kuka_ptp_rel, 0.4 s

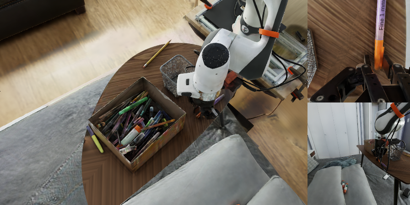R joints 42 2 -24 -129 1 132 18, 500 165 17, -1 0 -100, 0 100 0, 26. Camera 961 436 1075, -31 -34 -89, -75 66 1

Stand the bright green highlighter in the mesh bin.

PTP_REL {A1 0.05, A2 -0.35, A3 -0.05, A4 0.21, A5 -0.21, A6 -0.54, A7 0.14}
GRIP(26.3)
